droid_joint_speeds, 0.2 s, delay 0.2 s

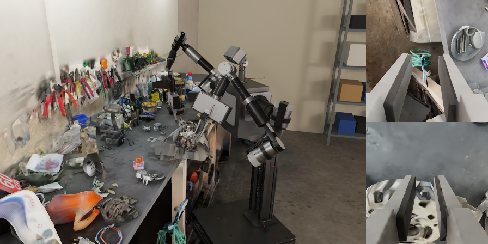R joints 47 56 -42 -116 127 67 62, 300 -326 90, -7 4 -100, -8 -100 -3, 13. L joints -11 43 -40 -100 93 -117 87, 444 428 286, 43 -7 -90, 60 -72 34, 18. Camera 948 1616 805, -32 -88 -34, -94 34 0

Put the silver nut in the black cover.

[0.02, 0.28, 0.32, 0.30, 0.01, 0.01, -0.24, 1.00, 0.00, 0.00, 0.00, 0.00, 0.00, 0.00, 0.00, 0.79]
